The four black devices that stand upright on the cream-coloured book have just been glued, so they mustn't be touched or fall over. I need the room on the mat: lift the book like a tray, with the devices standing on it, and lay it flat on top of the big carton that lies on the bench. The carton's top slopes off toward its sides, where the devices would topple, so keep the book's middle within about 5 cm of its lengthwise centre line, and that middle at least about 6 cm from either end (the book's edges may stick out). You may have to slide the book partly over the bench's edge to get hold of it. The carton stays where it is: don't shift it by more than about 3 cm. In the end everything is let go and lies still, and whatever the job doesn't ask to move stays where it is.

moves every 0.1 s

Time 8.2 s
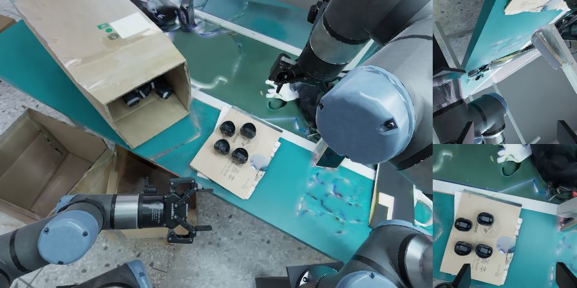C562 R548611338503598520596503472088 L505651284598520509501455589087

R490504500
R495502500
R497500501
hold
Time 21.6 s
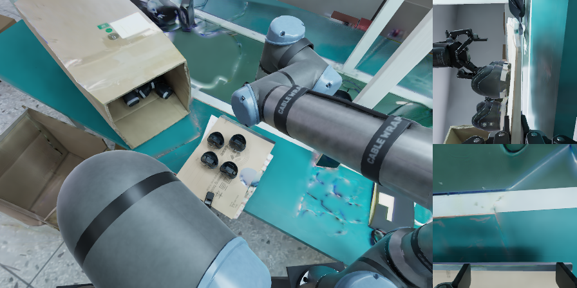C562 R539666362500600500585500447088 L502682303528493596502600506013

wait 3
R501495499 L500496501
R503489498 L500493501
R506477497 L500485502
R510466496 L499479502
R514452495 L498469503
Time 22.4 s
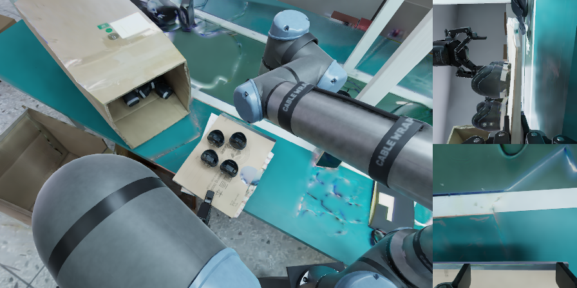C562 R540661361500600500585500447088 L502679304528493596502600507013

R518441494 L498462503
R521430492 L497454503
R523423491 L497448504
R524419491 L496445504
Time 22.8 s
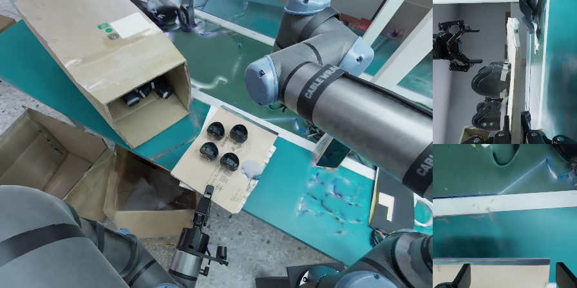C562 R544648360500600500585500447088 L502670304528493596502600507013

R524418491 L496442504
R524419491 L496441504
R524420491 L496440505
R524422491 L496440505
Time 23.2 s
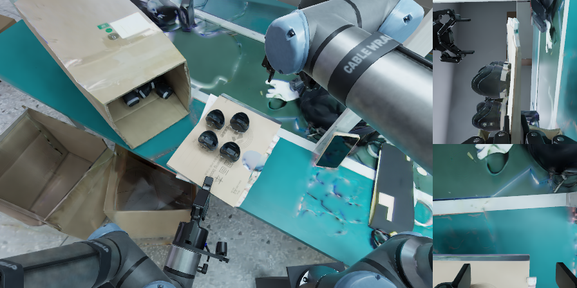C562 R550629358500600500585500447088 L501656305528493596502600507013

R523424491 L496440505
R522426491 L496440505
R522428491 L496439505
R520433491 L496441505
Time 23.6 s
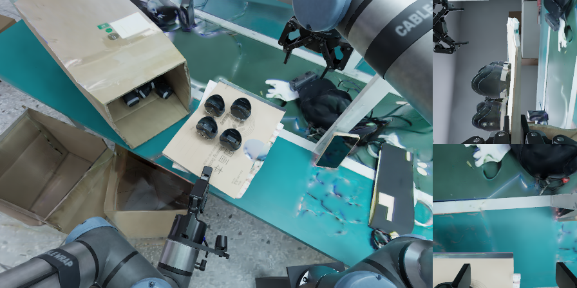C562 R555611357500600500585500447088 L500642307528493596502600507013

R519437492 L496443505
R517444493 L495449507500498500490
R515450494 L494454509500497500490
R513458494 L492461510501495500490
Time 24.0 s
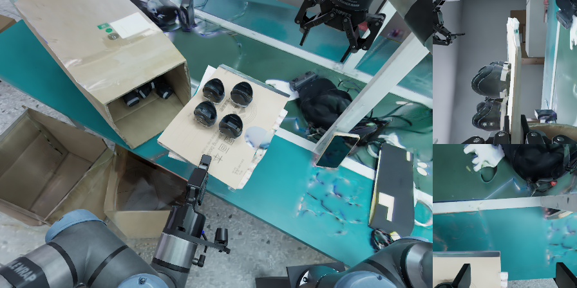C562 R559596355500600500585500447088 L499629308528493596502600507013

R511464495 L491467512501493500490
R508476496 L489473513501492500490
R505485498 L489478515501491499490
R503492499 L488481515501490499490
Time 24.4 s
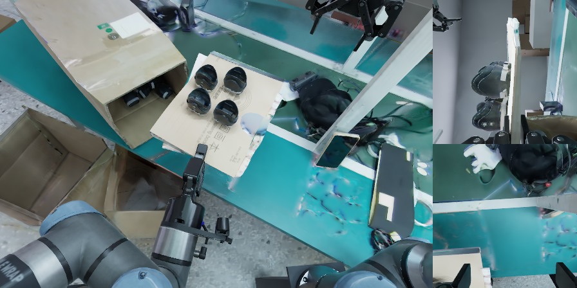C562 R562588354500600500585500447088 L496621311521492597501600508013

R501496500 L488483516501490499490
R501499500 L488487517501490500490
L487489518501489500490
L486492519501489500490
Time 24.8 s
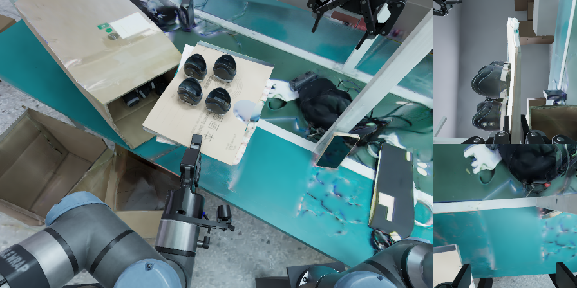C562 R562587354500600500585500447088 L493618315513491599501600509013

L486493520501489500490
L486495520501489500490
L486497521501488500490
L485498521501488500490
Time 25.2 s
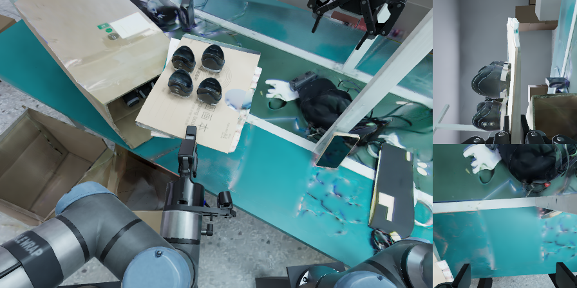C562 R562587354500600500585500447088 L490617319505491599501600509013

L485499521501487500490
L485500521501487500490
L485501521501487500490
L485501520501487500490
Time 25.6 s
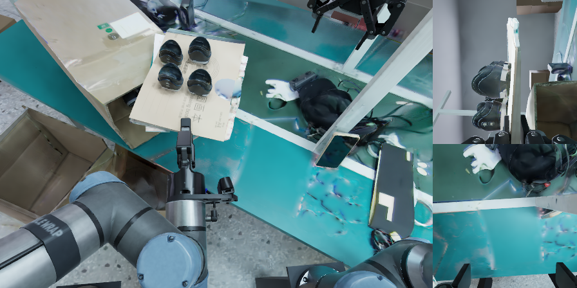C562 R562587354500600500585500447088 L486616325493490599499599510013

L485502520501487500490
L484502520501487500490
L484502521501487501490
L484502521501487501490
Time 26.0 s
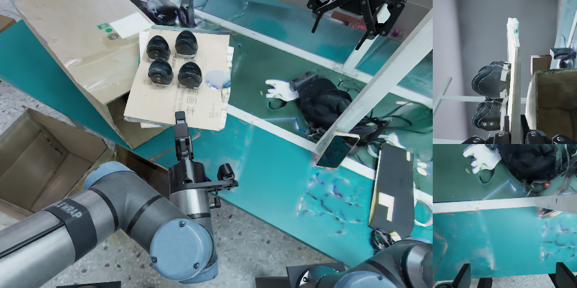C562 R562587354500600500585500447088 L483617329484489598498599511013

L485502521501487501490
L485502520501487500490
L485502520501486500490
L485502520501486500490
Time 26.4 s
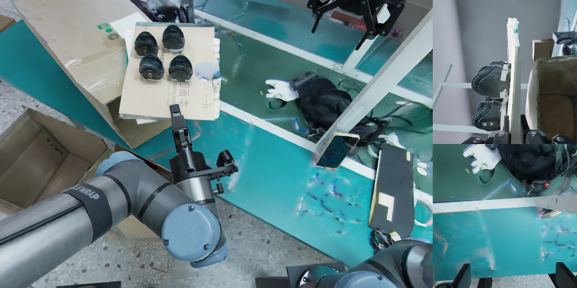C562 R562587354500600500585500447088 L479617335472488595496599512013

L485502520501487500490
L485502520501487501490
L485502520501487501490
L485502521501488501490
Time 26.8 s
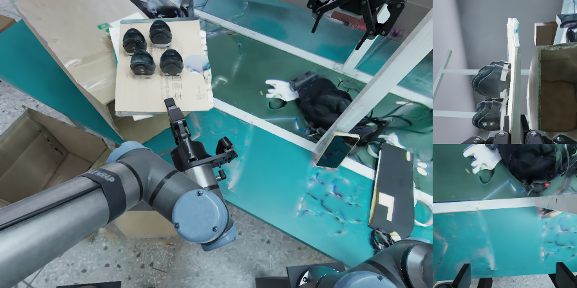C562 R562587354500600500585500447088 L475618339462486591495599512013

L485502521501488501490
L485502521501488501490
L485502520501488500490
L485502520501488500490
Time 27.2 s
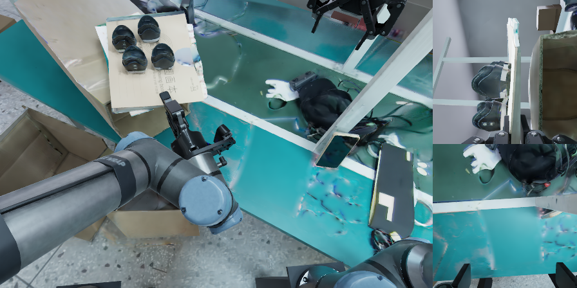C562 R562587354500600500585500447088 L471618344453485587493599513013

L485503520501489500490
L485503520500490501490
L485503520500490501490
L486503520500491501490
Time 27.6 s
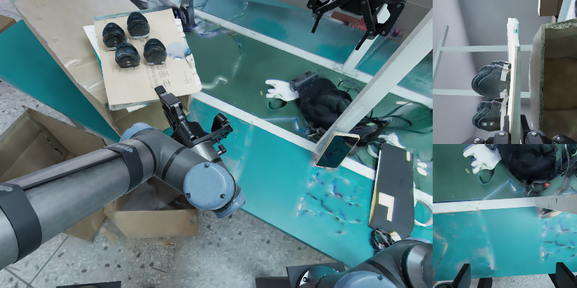C562 R562587354500600500585500447088 L468619349446485583491599513013

L486502519500491501490
L489502516500493500490
L490502514500494500490
L491503513500495500490
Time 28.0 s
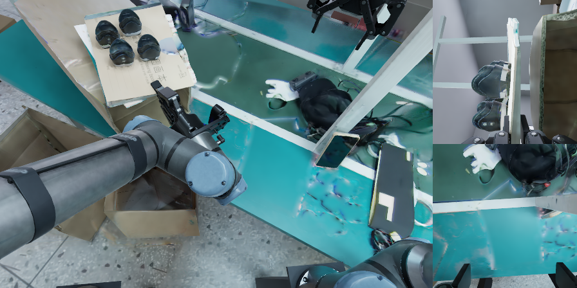C562 R562587354500600500585500447088 L465619353441484579490599512013

L491504513500496500490
L492504512500497500490
L492504512
L493503511500498500490
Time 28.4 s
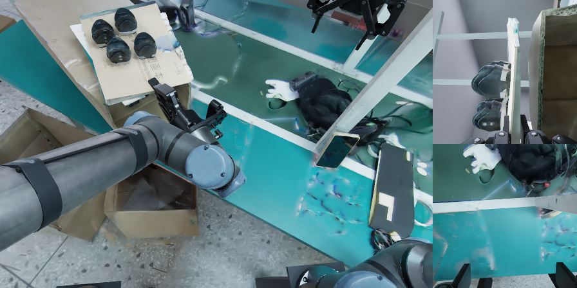C562 R562587354500600500585500447088 L463620355438484577490599512013

L494503510
L495503508
L496504507
L497505506
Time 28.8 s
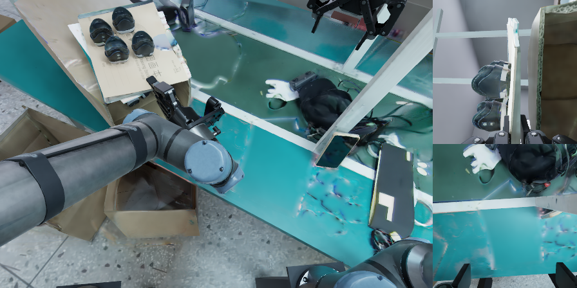C562 R562587354500600500585500447088 L461620357438484577490599512013

L498506505
L499506504
L499505503
L499505503
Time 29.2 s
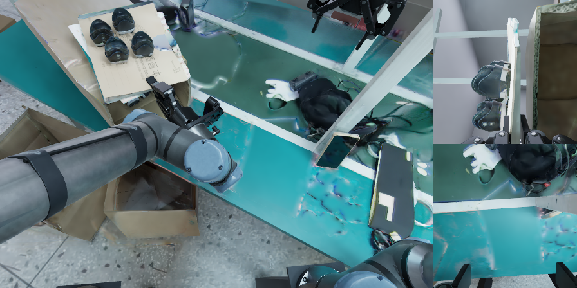C562 R562587354500600500585500447088 L461622358438484577490599512013

L499505503
L499505502
L499505502
L499505501
